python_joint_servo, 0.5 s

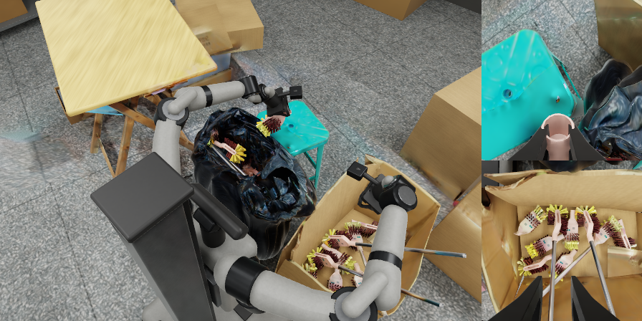R joints -107 69 -82 -99 36 15 -83, 394 -196 801, 1 33 -94, 99 9 4, 20. L joints -107 48 -96 -75 75 28 -33, 543 230 755, 53 -32 -79, -70 -69 -19, 13. Camera -227 -322 1695, 42 43 -80, 72 -69 0
right.servo_j([-1.873, 1.197, -1.423, -1.720, 0.623, 0.267, -1.442])
right.gripper.move(0.020)
left.servo_j([-1.860, 0.830, -1.681, -1.306, 1.316, 0.488, -0.581])
left.gripper.move(0.013)

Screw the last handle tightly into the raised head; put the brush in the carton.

right.servo_j([-1.869, 1.197, -1.427, -1.720, 0.622, 0.267, -1.442])
left.servo_j([-1.904, 0.701, -1.656, -1.209, 0.805, 0.317, -1.061])
left.gripper.move(0.000)
